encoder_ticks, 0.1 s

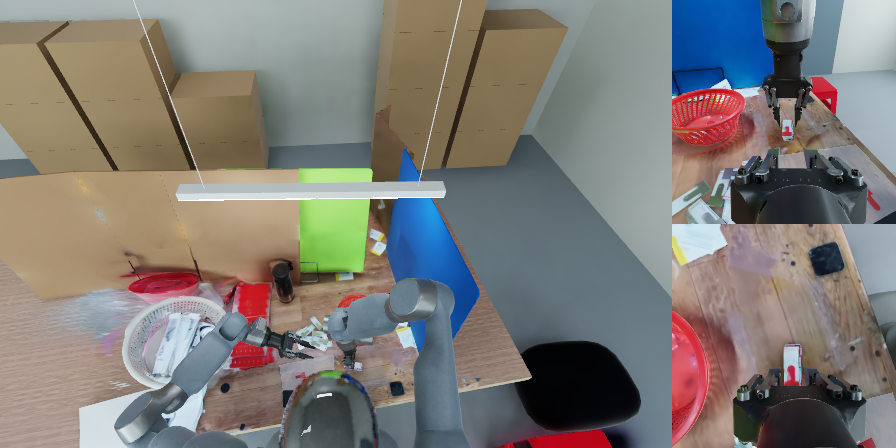R joints 48 91 -117 92 -83 42 13, 401 -56 26, -3 -14 -99, -99 12 1, 31. L joints 29 -39 18 -83 -31 -4 69, 410 93 90, -8 -88 -47, -100 9 0, 33. Camera -73 -11 1296, 68 3 -73, 4 -100 0
2599,3079,716,3093,1101,2524,2200,31,2377,1610,2251,1108,1695,2008,2833,33

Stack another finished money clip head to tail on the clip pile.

2596,3081,715,3091,1102,2525,2202,36,2377,1610,2251,1108,1695,2008,2833,34
